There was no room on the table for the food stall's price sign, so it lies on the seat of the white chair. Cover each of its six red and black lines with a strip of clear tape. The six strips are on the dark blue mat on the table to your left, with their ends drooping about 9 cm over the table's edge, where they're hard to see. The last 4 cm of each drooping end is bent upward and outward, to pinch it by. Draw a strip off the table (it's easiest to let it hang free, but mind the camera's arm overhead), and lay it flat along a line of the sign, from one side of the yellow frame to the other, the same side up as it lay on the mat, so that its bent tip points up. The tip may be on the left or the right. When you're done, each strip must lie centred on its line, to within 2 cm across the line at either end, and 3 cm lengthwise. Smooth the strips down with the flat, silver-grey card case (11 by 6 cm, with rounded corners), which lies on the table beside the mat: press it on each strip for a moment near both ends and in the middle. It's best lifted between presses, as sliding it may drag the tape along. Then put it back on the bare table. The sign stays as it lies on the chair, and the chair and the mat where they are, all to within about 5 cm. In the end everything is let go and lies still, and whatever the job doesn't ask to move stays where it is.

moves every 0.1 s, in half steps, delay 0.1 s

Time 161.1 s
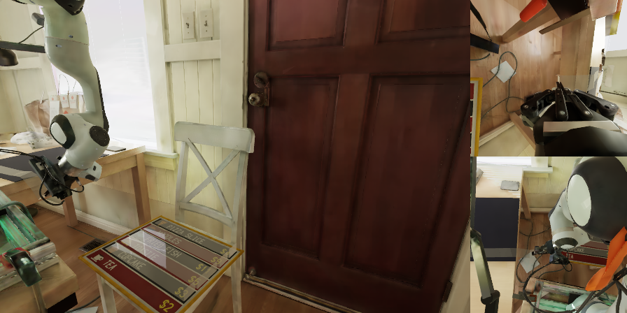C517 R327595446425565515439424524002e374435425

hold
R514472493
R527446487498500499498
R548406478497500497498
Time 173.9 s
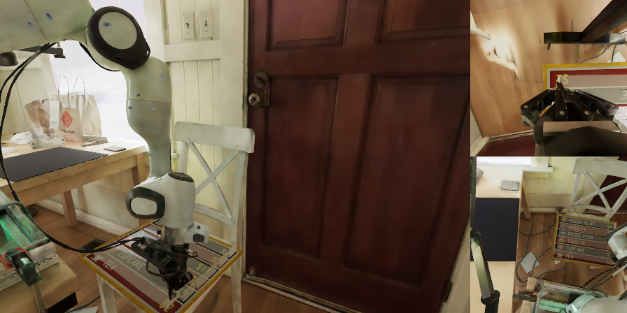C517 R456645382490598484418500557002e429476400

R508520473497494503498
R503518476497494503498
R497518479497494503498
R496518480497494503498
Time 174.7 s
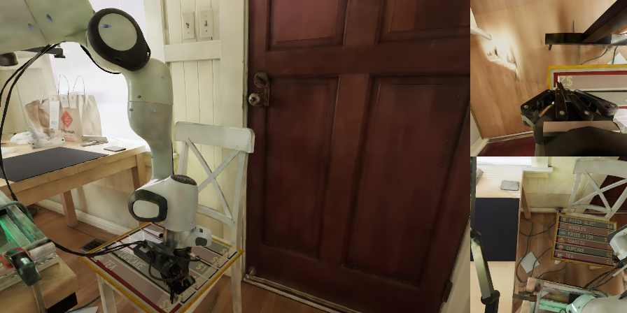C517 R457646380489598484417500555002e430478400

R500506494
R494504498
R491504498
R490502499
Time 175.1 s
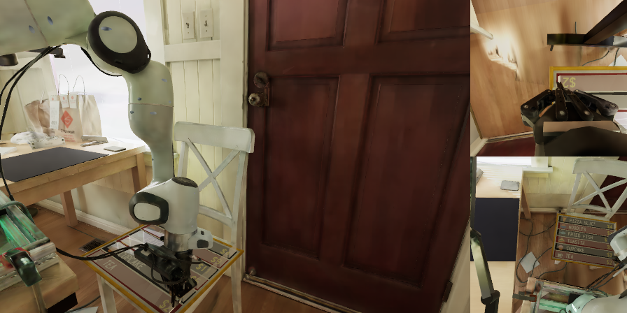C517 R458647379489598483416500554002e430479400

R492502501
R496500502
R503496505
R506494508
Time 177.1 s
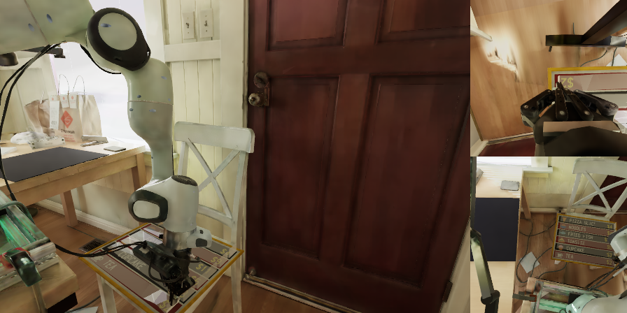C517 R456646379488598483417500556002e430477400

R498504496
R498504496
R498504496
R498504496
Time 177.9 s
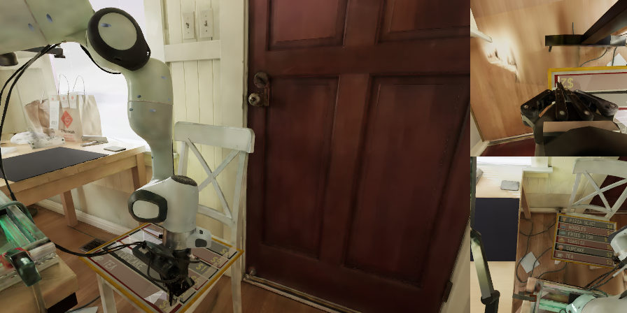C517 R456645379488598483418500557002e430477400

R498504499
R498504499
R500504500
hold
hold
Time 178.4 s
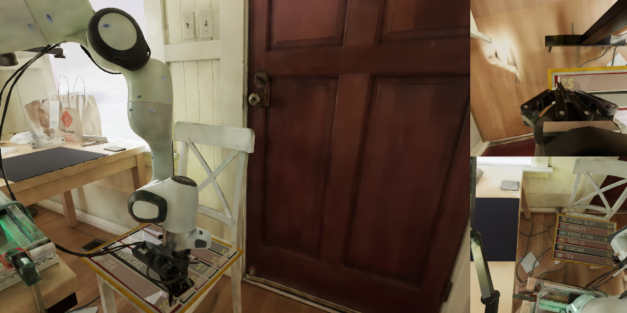C517 R456646378488598483418500557002e430477400

hold
hold
hold
R503502503
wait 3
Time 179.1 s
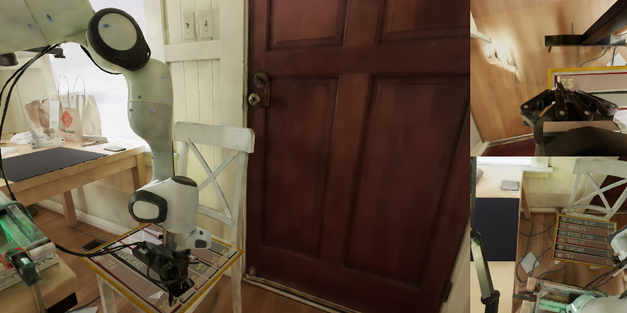C517 R456646379488598483418500557002e430478400

hold
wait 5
R500498500500500500538
R500496500498500499538
R503466505501500498536
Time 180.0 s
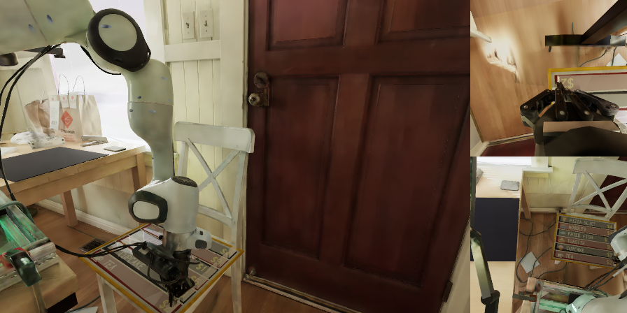C517 R456646379488598483418500557013e430477400

R505434512501500498527
R499390526504500495523
R488350538508498494514
R475324547512498492511
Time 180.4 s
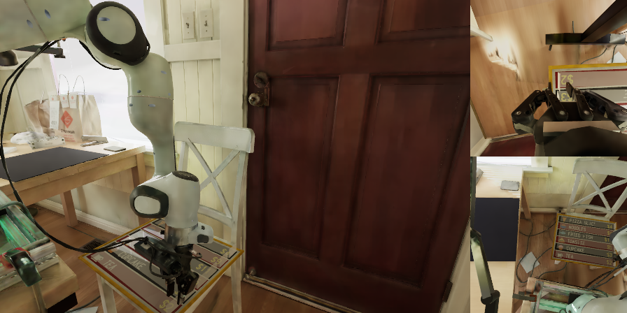C517 R458639381490598485418500557046e429470399

R473356535508498494506
R465352531509498492500
R464350529511498491506
R461336535512498489506
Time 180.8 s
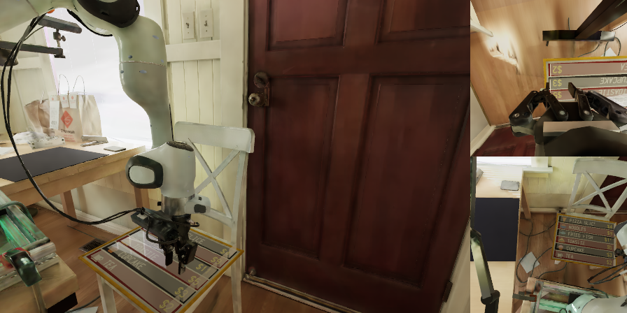C517 R457620389492599491418499557053e425451397

R462322538513498488511
R469360523509498489506
R469358523510498488506
R466354526510498488508
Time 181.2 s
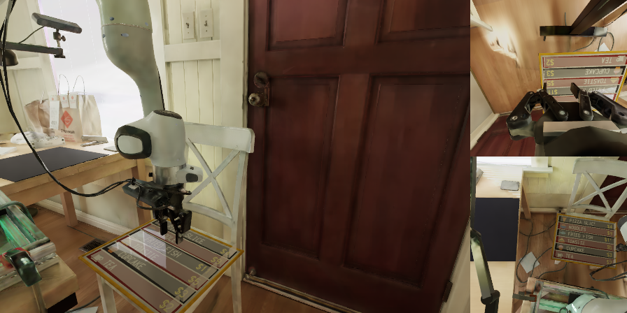C517 R454601395496600498418498557065e417433393

R464340532512496486506
R463326539515496486511
R465364528511498491506
R459362528512500492506
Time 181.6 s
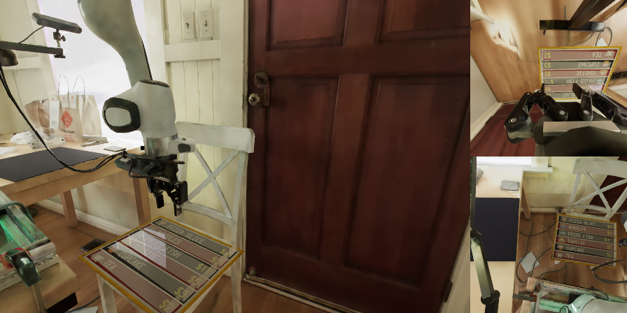C517 R452581402503600504416500554076e404418388

R458358530512502492508
R456344536514502491506
R453342542515500492511
R446348541517502493506
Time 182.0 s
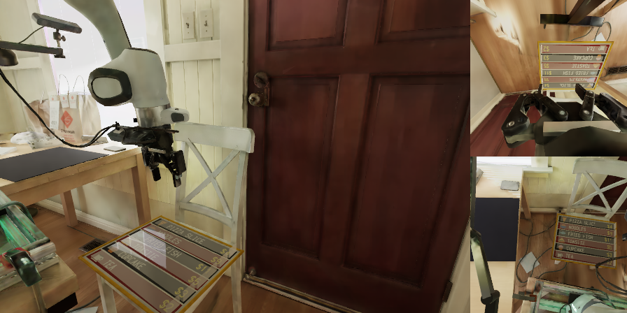C517 R452563407508599509415503553083e389406379

R448392526515502498505
R455434509511504499500
R465468501507504501500
R474486499
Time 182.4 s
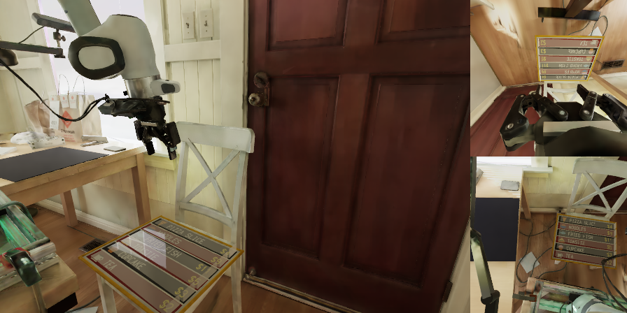C517 R448550410510598514416501554088e378400367

R480494501
R485494502
R487494502
R490492502
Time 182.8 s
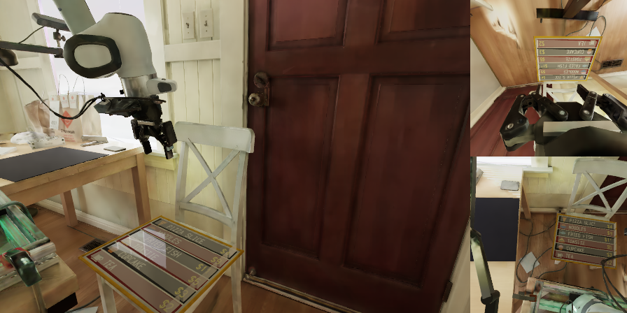C517 R446550410510599514416500554088e377399365

R496494502
R499496502
hold
hold
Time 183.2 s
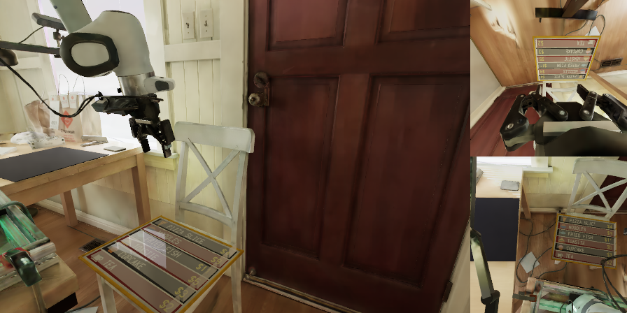C517 R445549410510598515416500555088e376399363

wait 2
R503502505497496500500e505502507
R507502522496490499500e508504518
R513502549494480498500e515506534
R519506582490468496500e524512558
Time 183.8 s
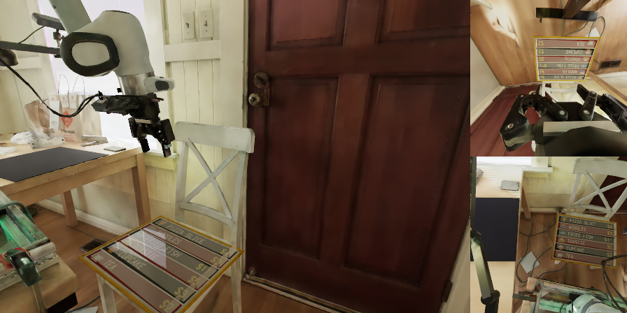C517 R445548412510598515414501551088e376399364

R522514618485456495500e537520585
R517528648481444497500e549532609
R504542681479436497500e557544632
R481558714477426499500e561558649
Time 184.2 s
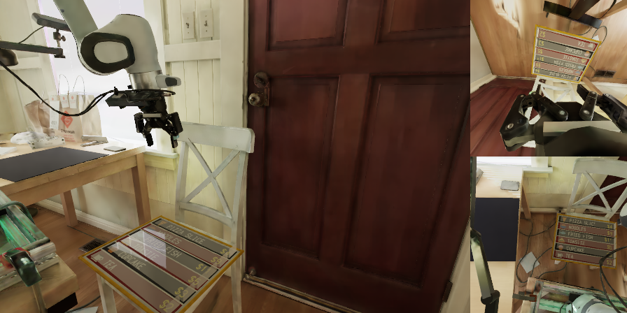C517 R444547431509599511404505528088e378401373

R450574740477418499500e561574662
R416590758479414503500e560590669
R434580689485438502500e549576630
R407586695488436505500e544588629
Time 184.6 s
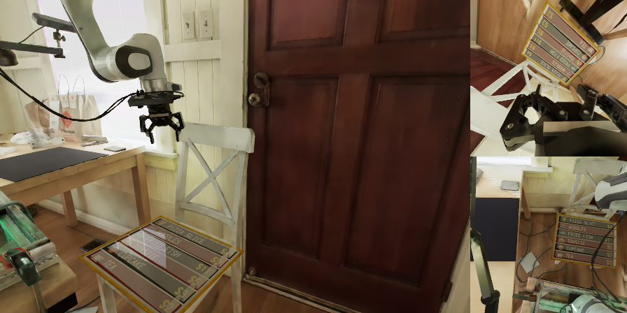C517 R433554465507600505401507486088e383408390

R374590709489430506500e540602630
R397572665492446506500e531584601
R356578687494440510500e526600610
R321580697497434513500e524618613
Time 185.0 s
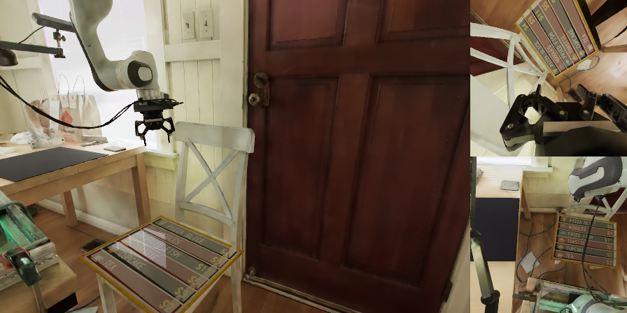C517 R415561489505600502410505457088e386418405

R359566656498450511500e522600591
R326568667501448514500e515616595
R306562671504446517500e511630597
R349552634504458514500e511608576
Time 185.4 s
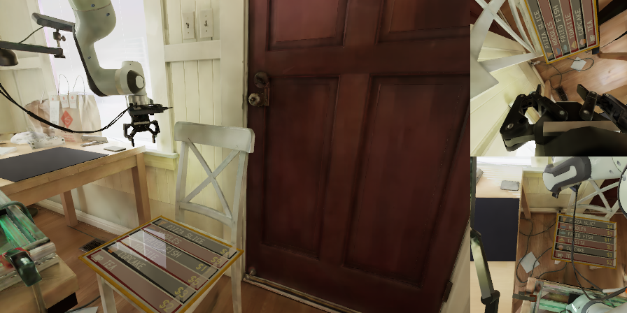C517 R390567512501600502426502433088e386430416

R330546638507460517500e504622578
R323540640508462518500e498634575
R309530647510462522500e494648574
R314524643512468523500e486656570
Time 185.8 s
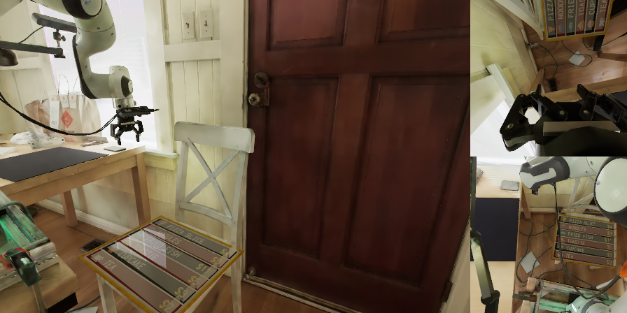C517 R363568530496600506442502419088e385443426

R342524633510476525500e480658562
R378526616509486523500e479652551
R412528601506492524500e480642541
R439532582504498522500e481630531
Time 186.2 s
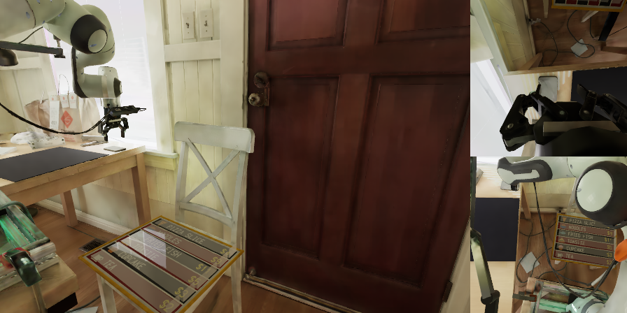C517 R342567546488599510452503413088e382458433

R459532568504500520500e482612524
R474532551503502518500e483594517
R481530537501502514500e487574512
R487526524499502513500e489554509
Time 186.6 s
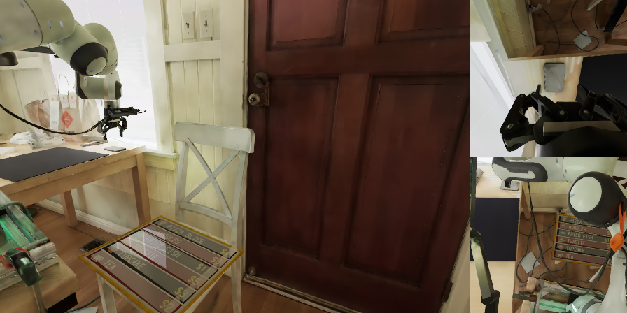C517 R338569553483598512451502413088e380469435

R488524516499502510500
R491520511499500510500
R489518506499500510500
R490518505499500510500
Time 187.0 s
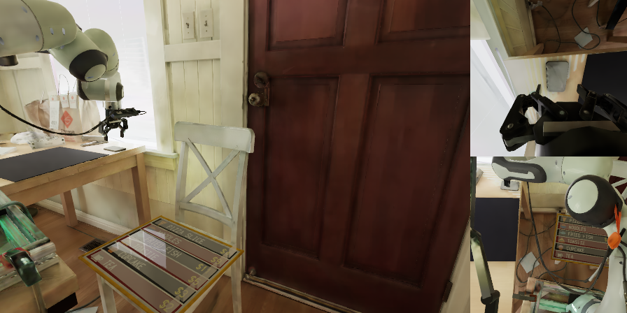C517 R338569555483598512451502413088e380472436

R489518504498500509500
R490516502499500507500
R493512502499500507500
R496506502
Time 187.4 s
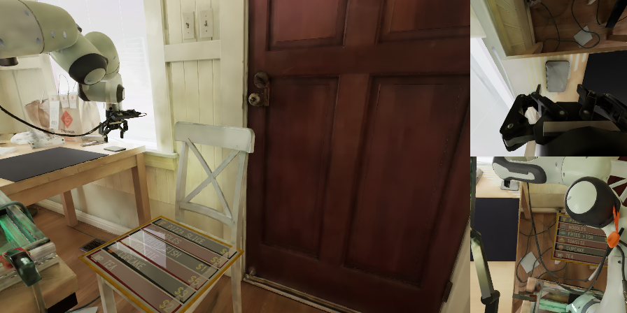C517 R337572555480597512451501413088e379474436

R496498502
R497496500
R497494500
R498496499
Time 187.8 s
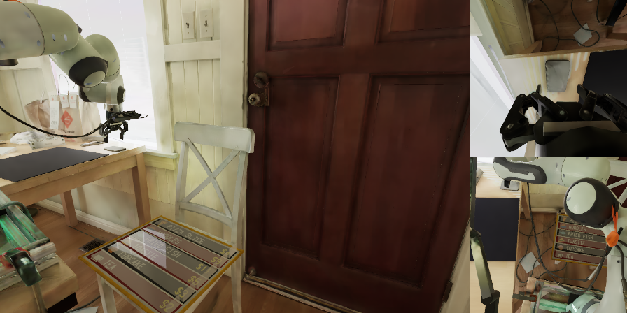C517 R336572556478597512451500413088e379475436

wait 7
R501504498
R503510500
R502516501500498497500
R502522501
R500526503
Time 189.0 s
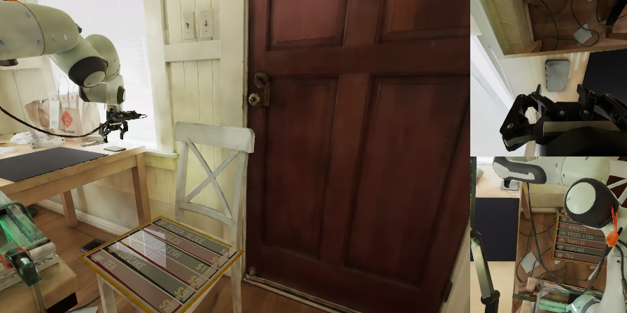C517 R336572555479597511452500413088e379475436

R500528506500498500500
R501530508
R501532511
R501530511502498501500
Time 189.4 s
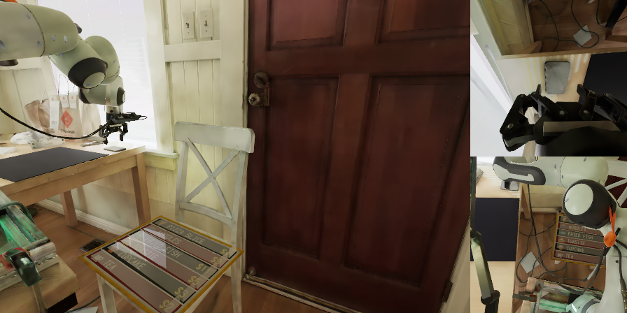C517 R336575555479597511453499412088e378477437

R501530511
R501530511
R501532511
R502532510
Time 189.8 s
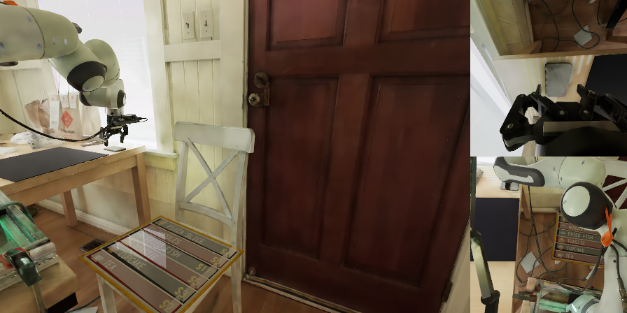C517 R336578555478597510454499411088e377479437

R501532508
R501532508
R501532511
R501532511
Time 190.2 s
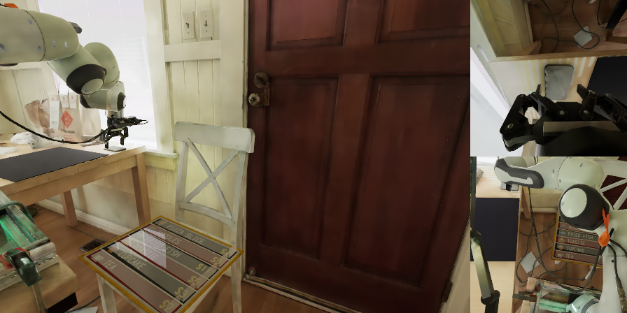C517 R336580555478597510454499411088e376481437

R501530511e476522503
R501530511e476520503
R499528513
R501526514
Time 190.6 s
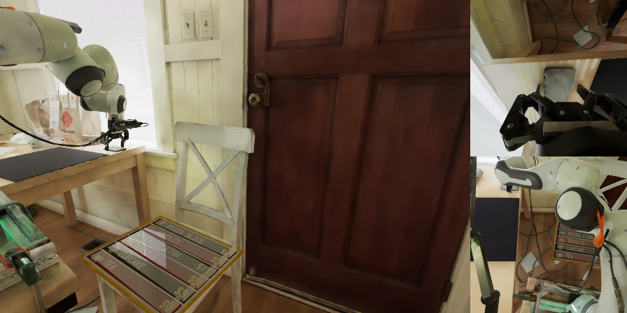C517 R336584555478597509454498411088e375482437

R499524513
R501528511
R500500500500500500500
R500500500
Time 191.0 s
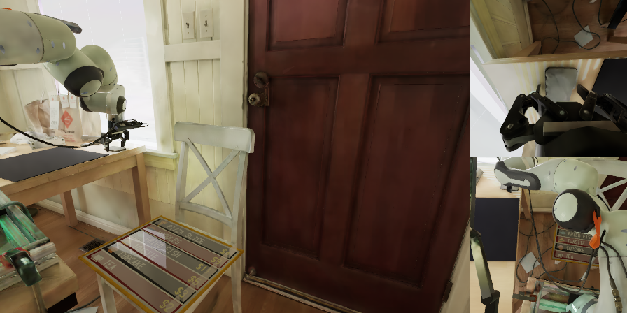C517 R336584555479597510454499411088e374483437

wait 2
R502488504
R502476507503502500500
R502478507
R500486503
R500496497
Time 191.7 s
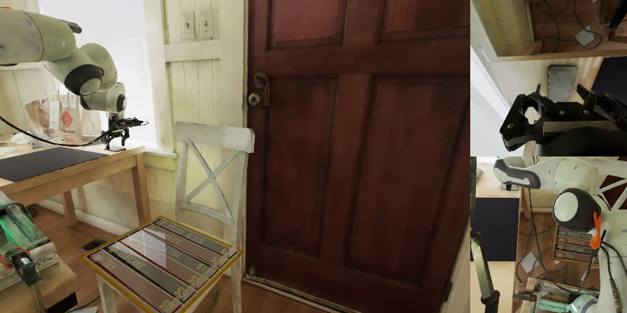C517 R337581557479597511454500411088e374482437

R497502495
R498504493499502502488
R498504493499502502488
R498504493499502502490
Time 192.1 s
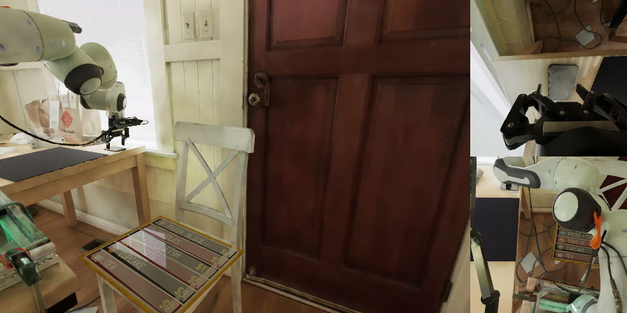C517 R336581557479597511454500411076e374481437

R498502496
hold
hold
hold
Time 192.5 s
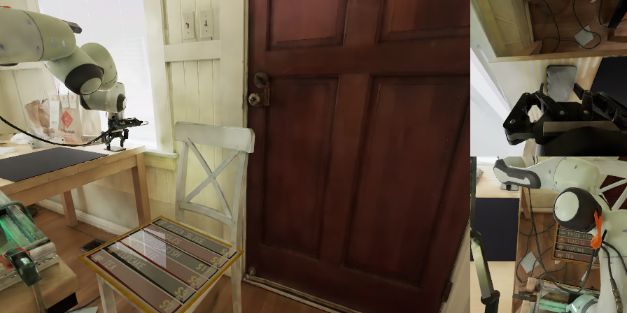C517 R336581556479597511453499412075e374481437

hold
hold
hold
R502500501501500498460
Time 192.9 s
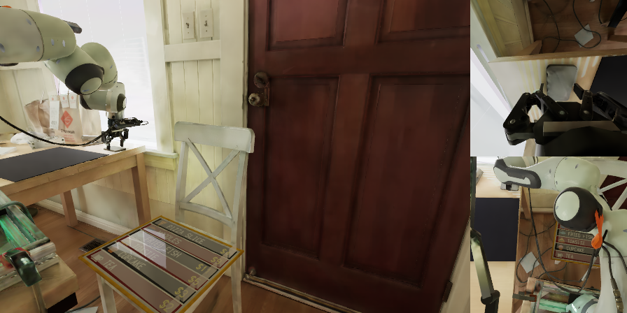C517 R336581556478597511453499412075e374481437

R502500501501500498460
R503500500501500498460
R503502500501500498460
R503502500500500500460
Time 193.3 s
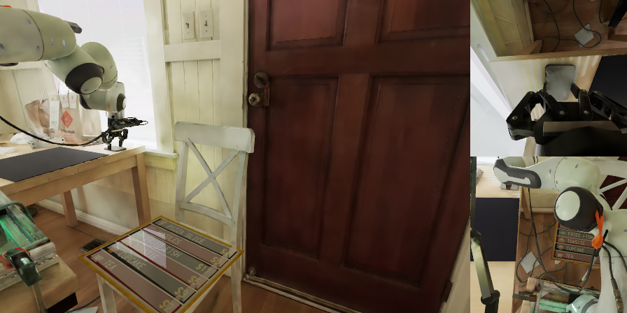C517 R336581556478597511453500412063e375481437

R503502500500500497460
hold
hold
hold
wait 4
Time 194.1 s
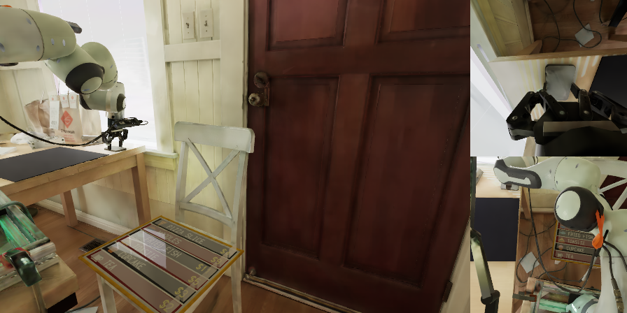C517 R336581556478597511453500412063e375480437

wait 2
R507474498
R511446496
R533436481
R554434465
R570440450
